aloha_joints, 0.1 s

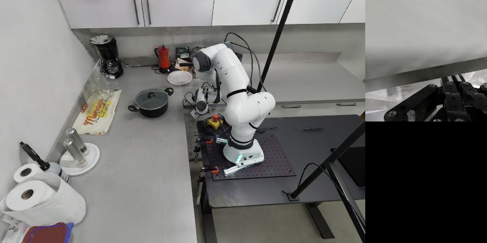R joints -63 55 -10 -115 -145 152 2, 101 -536 -92, -16 -63 -76, -97 23 2, 0. Camera 347 608 983, -5 -70 -72, -100 7 0
[-1.108, 0.962, -0.168, -2.002, -2.538, 2.661, 0.032, 0.00]

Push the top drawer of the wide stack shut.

[-1.126, 1.012, -0.163, -1.954, -2.572, 2.623, 0.052, 0.00]
